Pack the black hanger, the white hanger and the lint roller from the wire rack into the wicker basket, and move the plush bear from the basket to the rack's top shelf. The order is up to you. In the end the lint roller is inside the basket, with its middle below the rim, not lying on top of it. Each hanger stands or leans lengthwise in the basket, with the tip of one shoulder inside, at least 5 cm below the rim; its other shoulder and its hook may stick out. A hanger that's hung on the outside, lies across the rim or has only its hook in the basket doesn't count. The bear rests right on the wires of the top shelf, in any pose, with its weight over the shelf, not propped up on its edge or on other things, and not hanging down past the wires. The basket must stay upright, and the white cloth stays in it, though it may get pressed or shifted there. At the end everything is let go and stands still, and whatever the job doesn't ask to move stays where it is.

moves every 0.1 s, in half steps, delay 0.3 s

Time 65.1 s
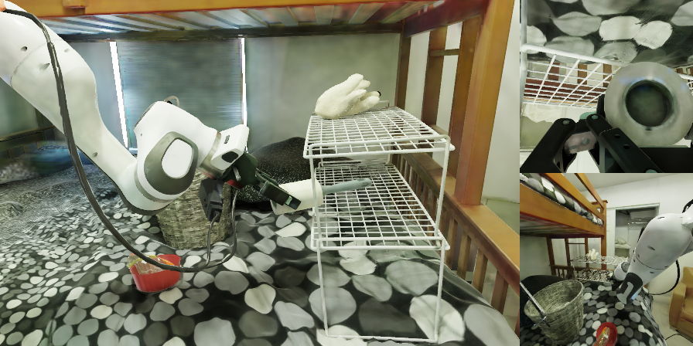C517 R515573434578558523472501596063e382483382

R463478544517502514490
R431460579531502528490
R403442606540504541490
R379426621545504549490
R367416626548504554490
R359412621548506556490
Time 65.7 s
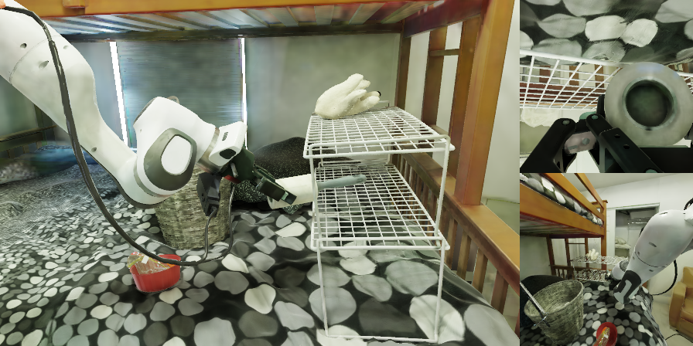C517 R512571441576559527472492596063e382481380

R356414614546506556490
R357416606542506555490
R357418602538506555490
R356416596536508554490
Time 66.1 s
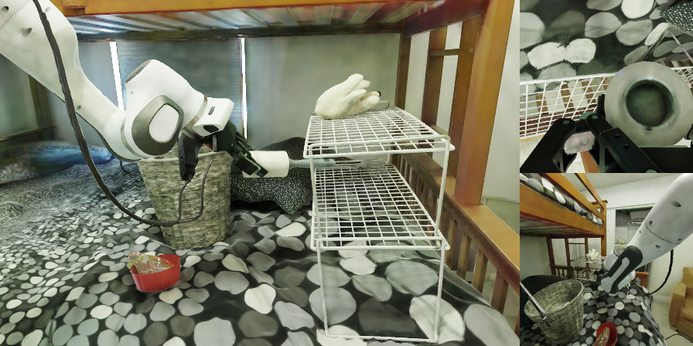C517 R496559461563567540479465591063e382469371

R356414594534508554490
R355412590532510554490
R353414586532510554490
R356416582530512554490
